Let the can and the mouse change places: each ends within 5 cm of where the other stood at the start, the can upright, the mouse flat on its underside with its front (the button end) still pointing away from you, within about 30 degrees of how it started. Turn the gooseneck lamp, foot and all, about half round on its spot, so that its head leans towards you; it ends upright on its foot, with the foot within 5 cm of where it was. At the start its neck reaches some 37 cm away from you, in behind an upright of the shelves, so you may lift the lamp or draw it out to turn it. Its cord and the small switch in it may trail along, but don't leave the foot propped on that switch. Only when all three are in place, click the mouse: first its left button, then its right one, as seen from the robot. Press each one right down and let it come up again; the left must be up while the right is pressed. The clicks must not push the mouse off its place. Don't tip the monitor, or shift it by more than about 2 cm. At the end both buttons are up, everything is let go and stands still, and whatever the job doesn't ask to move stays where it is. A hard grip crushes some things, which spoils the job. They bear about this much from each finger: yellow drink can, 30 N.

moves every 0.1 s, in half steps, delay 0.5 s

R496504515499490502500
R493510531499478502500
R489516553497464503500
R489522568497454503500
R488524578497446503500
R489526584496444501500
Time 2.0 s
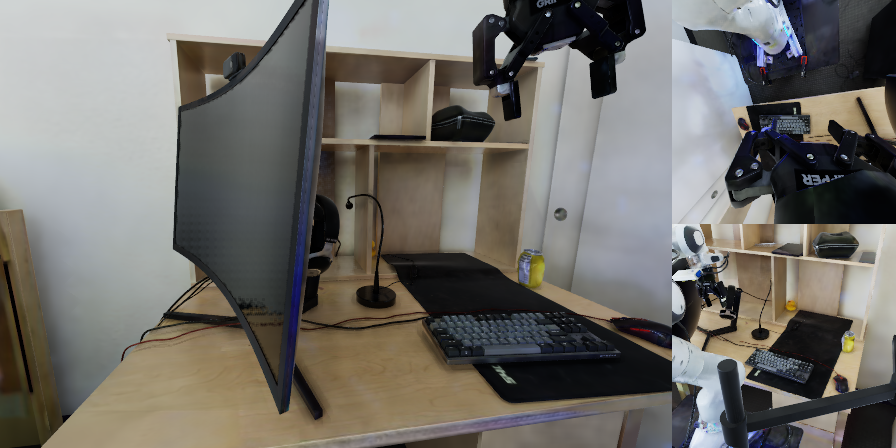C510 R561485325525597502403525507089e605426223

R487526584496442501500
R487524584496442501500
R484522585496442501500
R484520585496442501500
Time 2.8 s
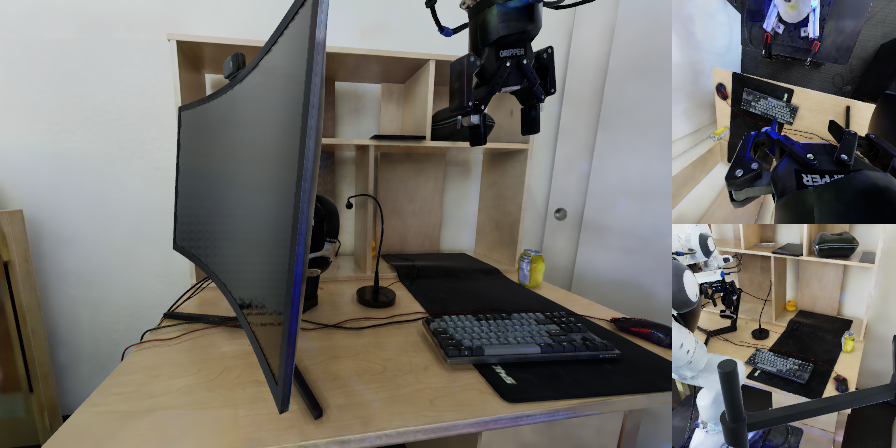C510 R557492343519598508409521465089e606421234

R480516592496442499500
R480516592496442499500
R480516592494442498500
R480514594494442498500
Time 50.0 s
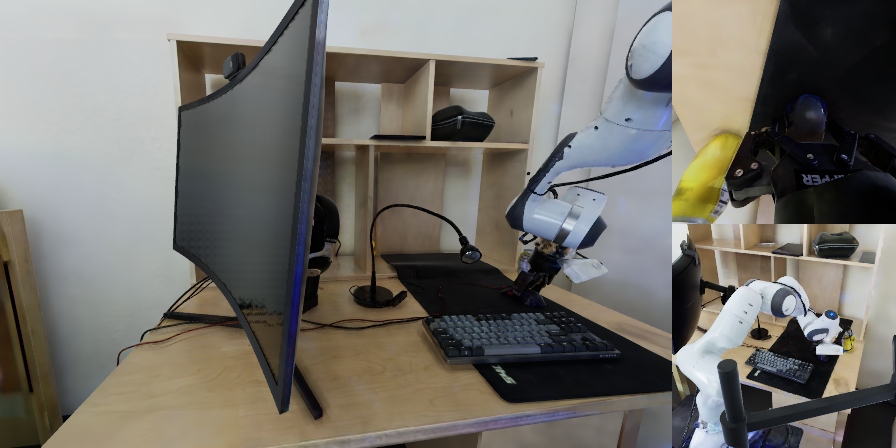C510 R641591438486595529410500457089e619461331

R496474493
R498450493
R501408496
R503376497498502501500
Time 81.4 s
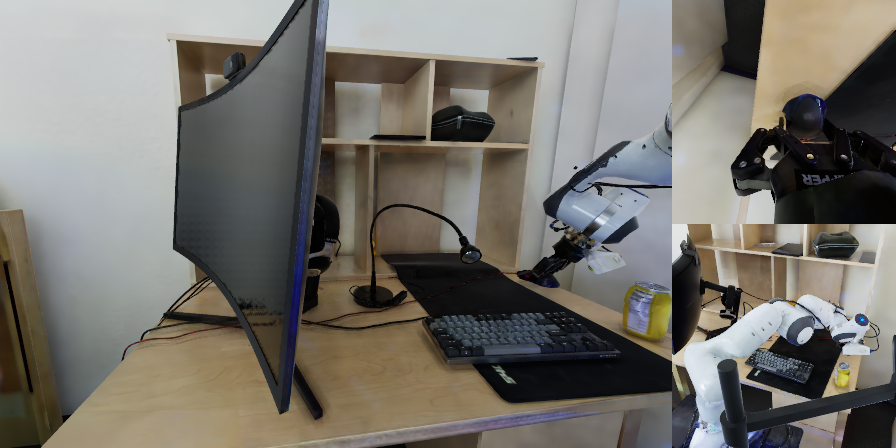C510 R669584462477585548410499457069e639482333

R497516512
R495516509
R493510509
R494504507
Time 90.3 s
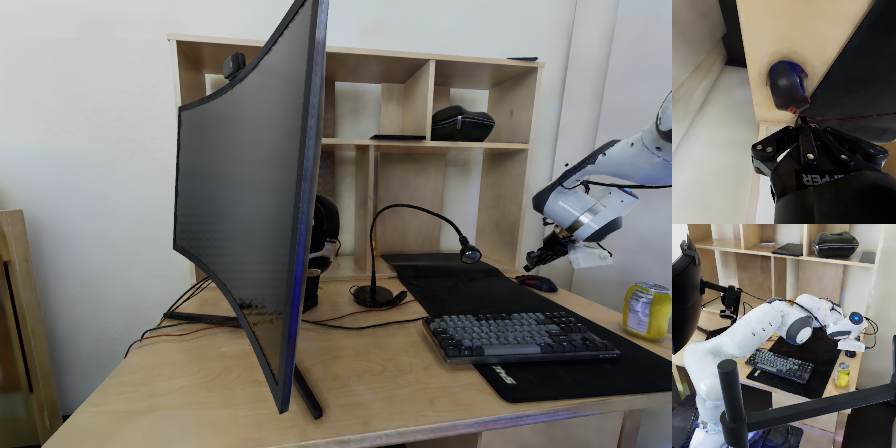C510 R665578470481579558404498471000e637480333

R526514520
R522518519
R520518516
R517516515
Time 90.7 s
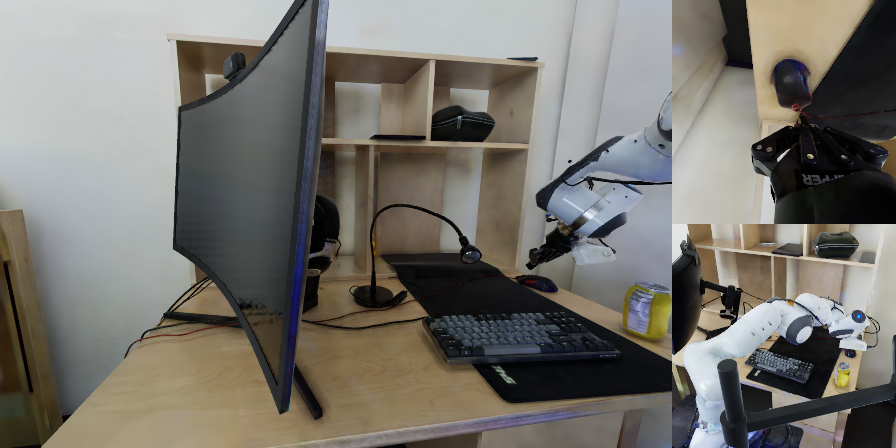C510 R667576469480580557404497471000e637480333

R515512515
R513510512
R513510512
R513506512
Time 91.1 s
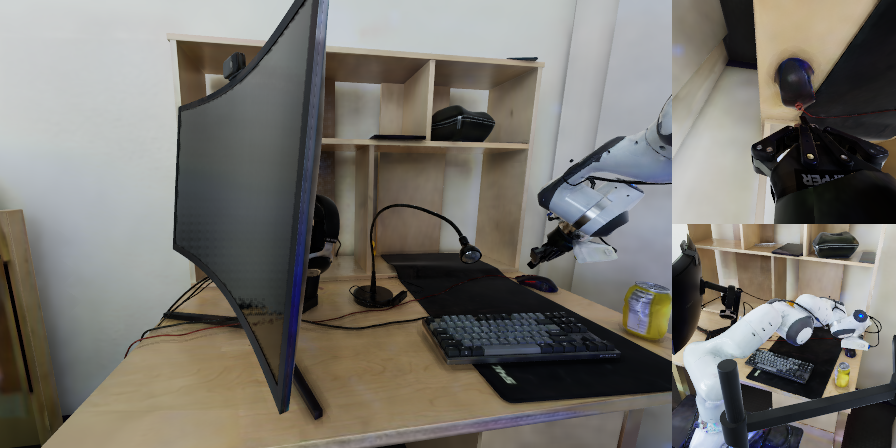C510 R668575470480580557404497471000e637481333

R513500514
R511492513
R506488510
R502488507
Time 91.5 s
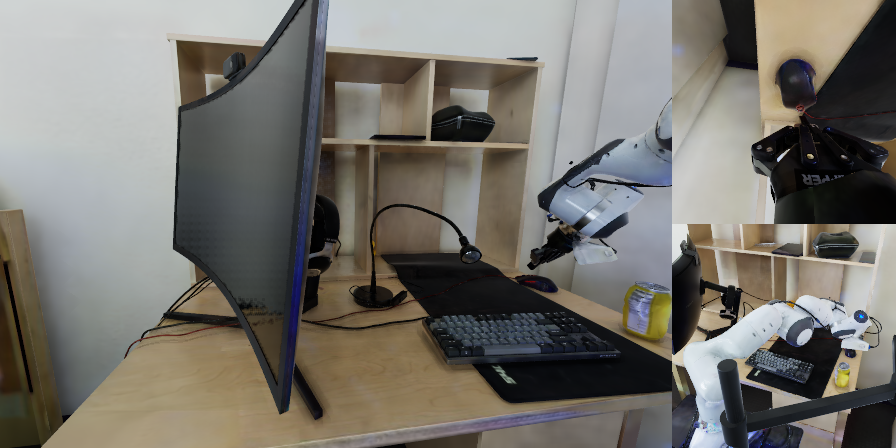C510 R668577470480580556405497470000e637483334

R499492502
hold
R497502497
R497502497
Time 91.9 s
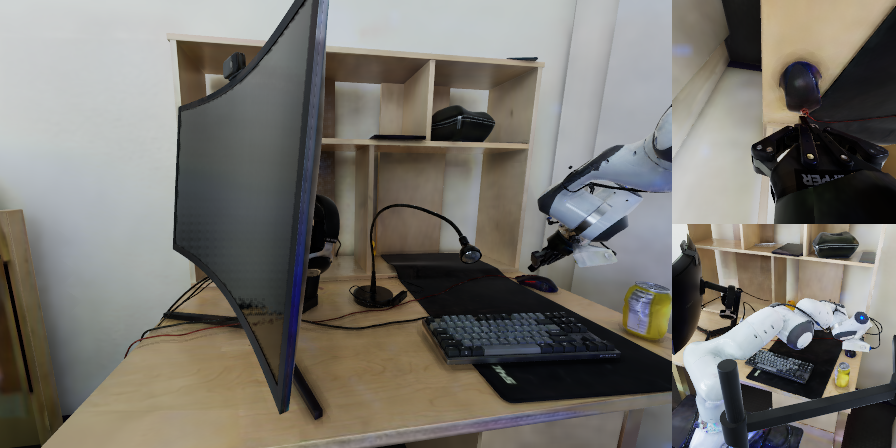C510 R670578472481580557405498470000e638486334

R497502497
R497502495
R499502496
R499502496
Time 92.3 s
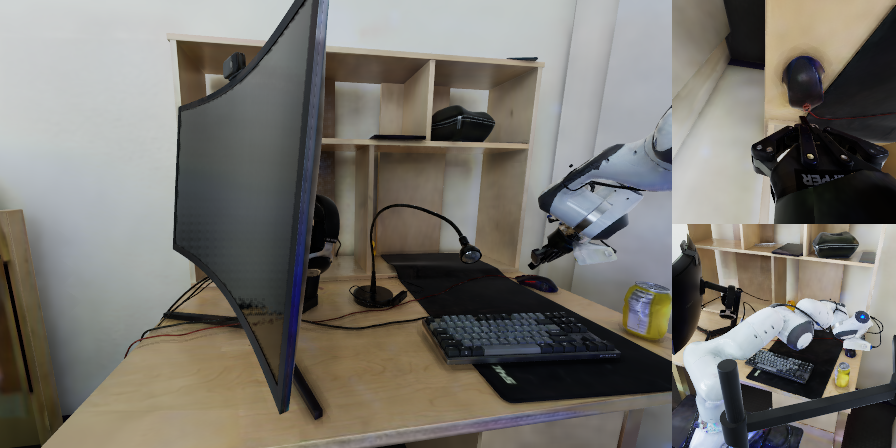C510 R670577472481580557405498470000e638486334

R499502496
R499502496
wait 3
R500496500
R504500501
R507502504502500499500
R510506507505500497500
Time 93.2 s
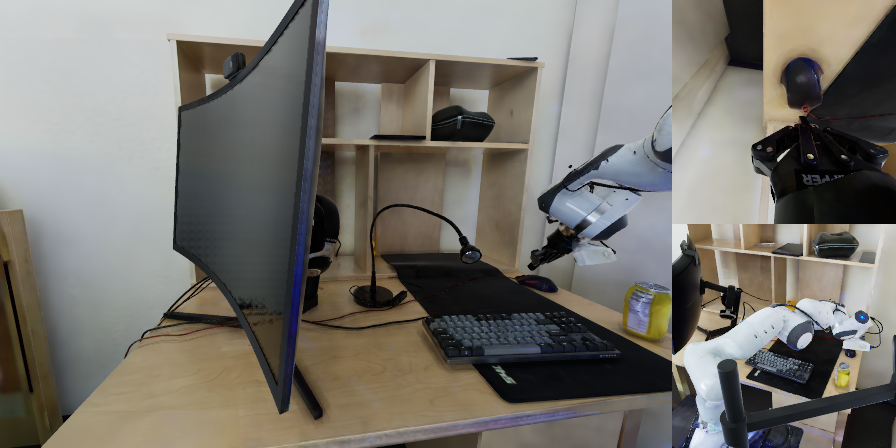C510 R670578472481580557405498470000e638486334

R514510510505500497500
R514514510505498497500
R512518510505498497500
R511520512507498498500
R511520513507498498500
R513520514507498498500
R512518516507498498500
R512518518507498498500
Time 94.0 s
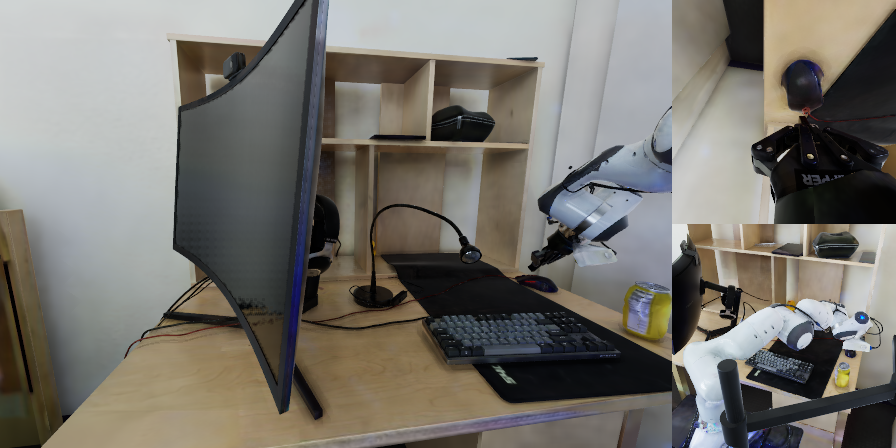C510 R670579472481580557405498470000e638487334

R510522515507498498500
R508526515507498498500
R500500500500500500500
R500500500
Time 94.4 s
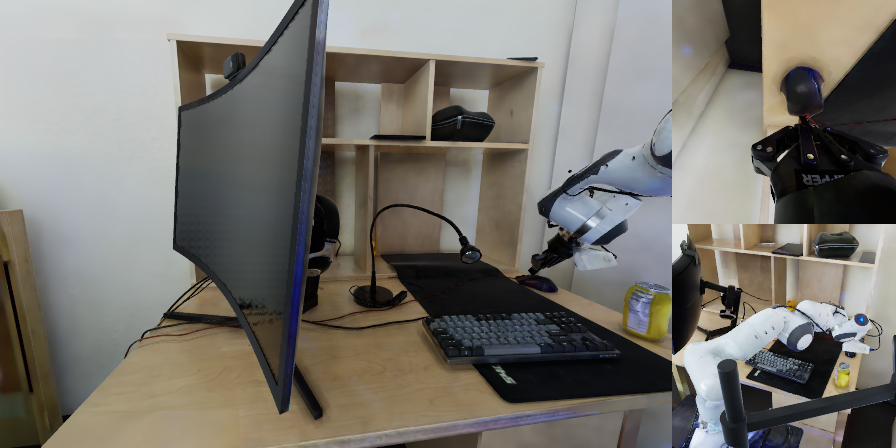C510 R671581471481581556404498471000e638488334

hold
hold
R500484500
R500468500
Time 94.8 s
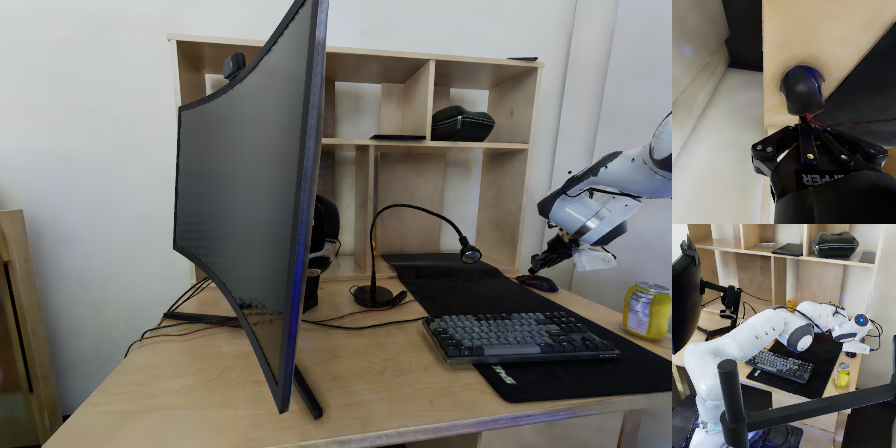C510 R671581472481580557404498471000e638489335

R501440490500500500540
R502416480500500500540
R504396457498500501540
R505384437498500501540
R505392423498500501540
R500406411497498503540
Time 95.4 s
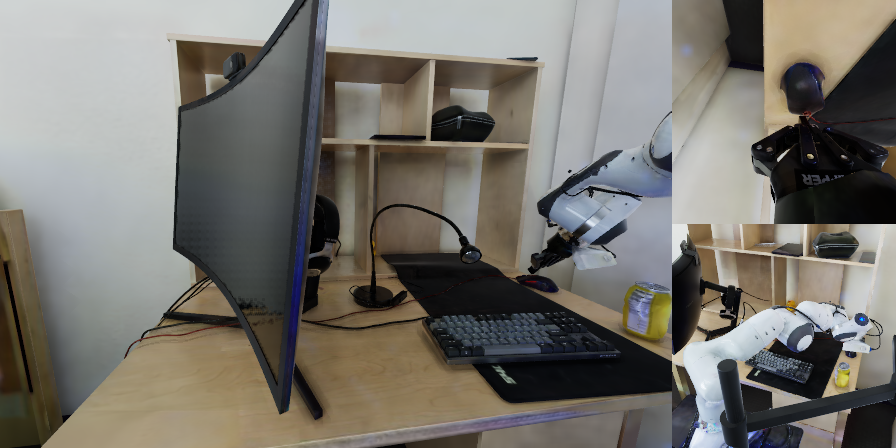C510 R671580472481580557404498471001e638488334

R493434421499498504540
R487456434499496504540
R483476456501496502532
R482488474503496503523
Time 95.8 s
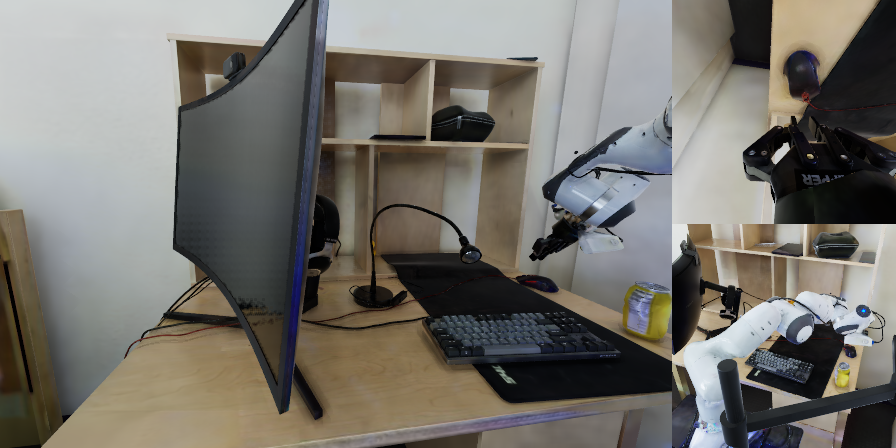C510 R673566470483580558404500472034e638477331

R482492489506496502515
R487492496506496502506
R492490500506496500500
R493488502508496500500
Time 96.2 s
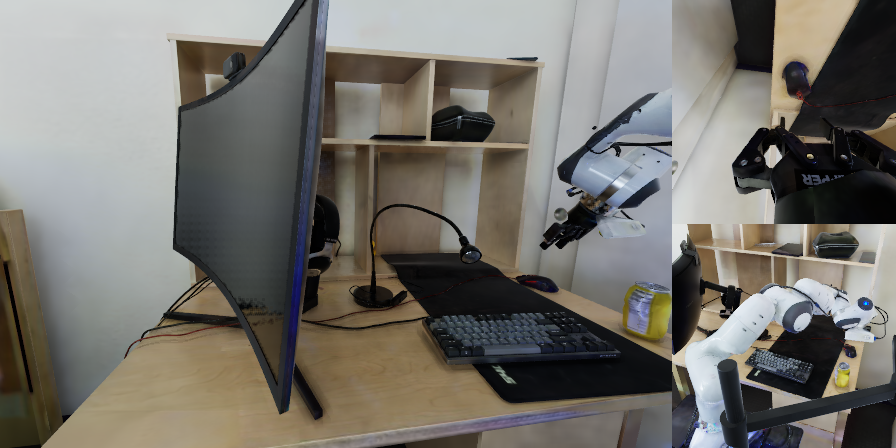C510 R675556460483581556404498473070e639463325

R495490503506496500500
R496492501
R500496500
hold
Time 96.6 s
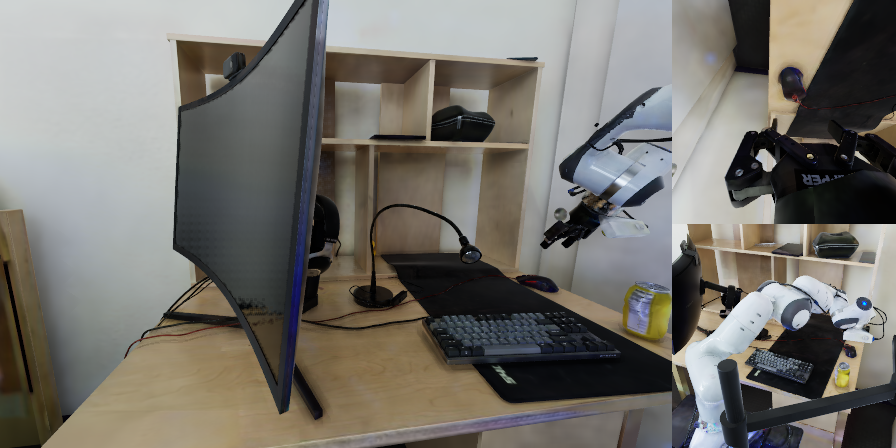C510 R673556458482582555404497473089e639460324

hold
hold
hold
hold
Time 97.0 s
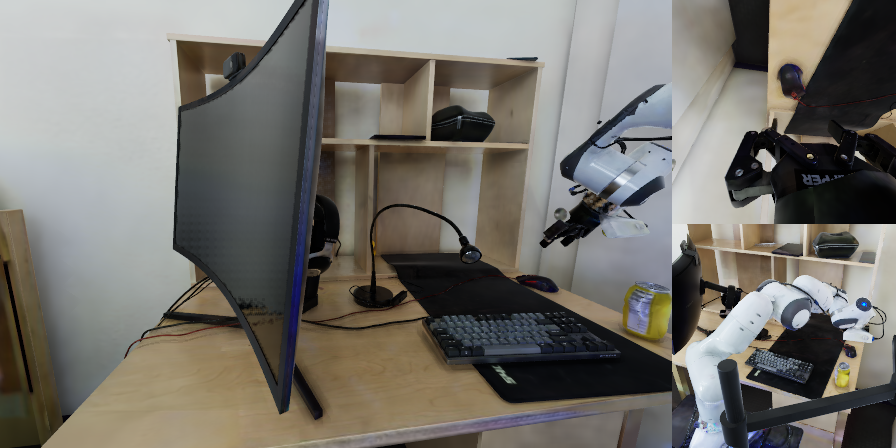C510 R673555458481580557404498471088e639459323

hold
hold
hold
hold
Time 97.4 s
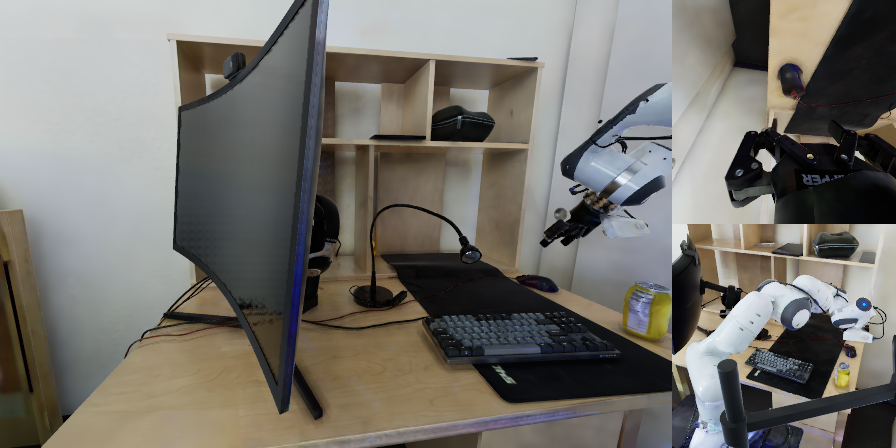C510 R673555458481580557404498471089e639458323

hold
hold
hold
hold
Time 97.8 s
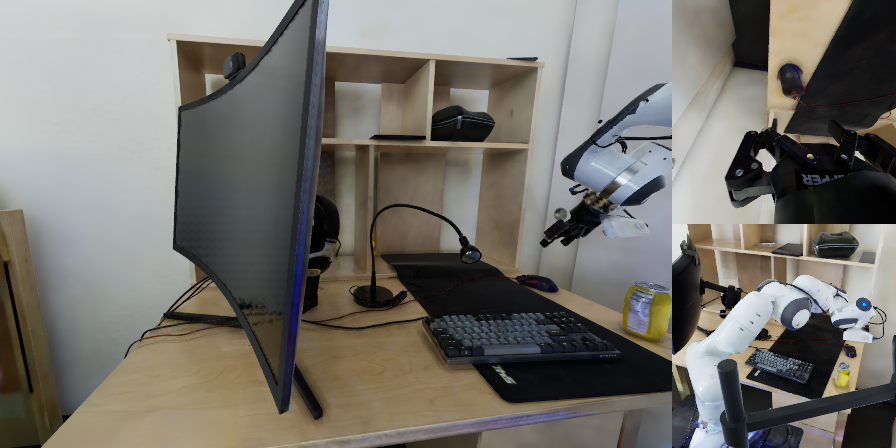C510 R673555458481580557404498471089e639458323

hold
hold
hold
hold
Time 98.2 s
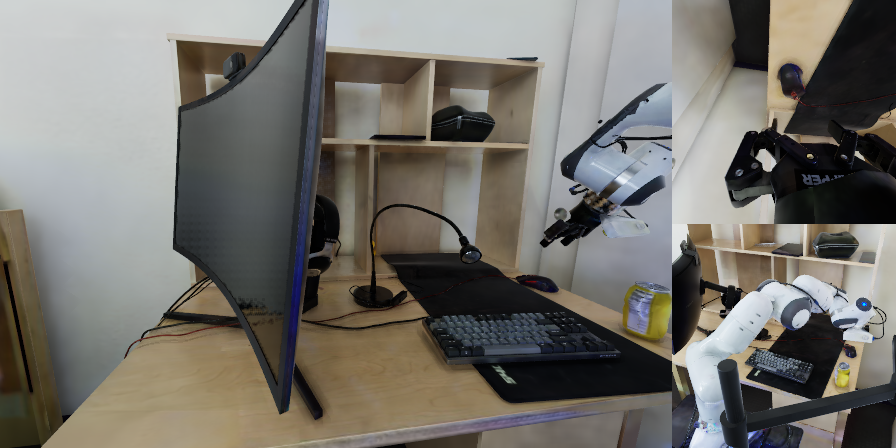C510 R673555458481580557404498471089e639458323

done
